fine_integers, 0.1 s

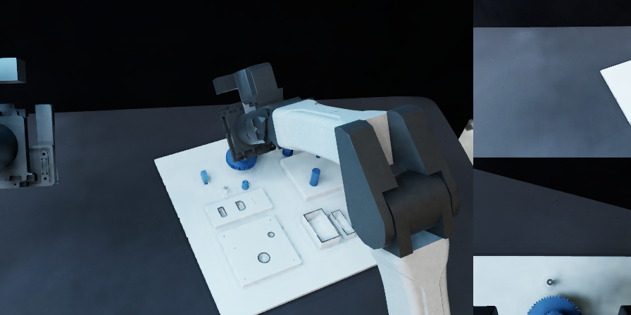R 524 -80 48, 68 22 -70, 31 -95 1, 30. L 338 243 220, 72 -2 -69, -3 -100 0, 74. Camera -119 3 709, 69 -8 -72, -10 -99 1
52438,-7993,4836,-27617,-4400,-11580,2992,33837,24296,22008,28735,-434,12311,7400

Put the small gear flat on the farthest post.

52227,-6661,5992,-27054,-4632,-12169,0,33828,24299,21983,28742,-435,12299,7400
